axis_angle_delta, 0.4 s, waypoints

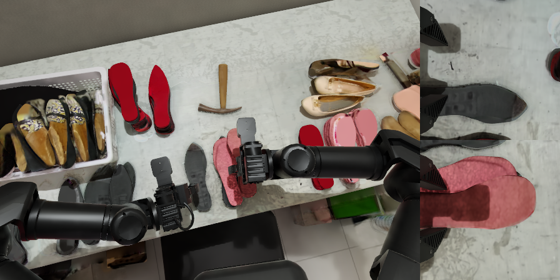R 299 -109 91, 2 -2 -100, -8 -100 2, 58. L 268 116 80, 14 1 -99, 9 -100 0, 73. Camera 218 22 958, 23 -4 -97, -15 -99 0

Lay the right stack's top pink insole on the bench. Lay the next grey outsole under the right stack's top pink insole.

right position: -1.3 10.9 -1.7; rotation: 0.10 0.43 -0.90 2.8; gripper: 3.9
left position: -0.1 10.6 3.2; rotation: 0.08 -0.99 0.06 4.2; gripper: 7.3
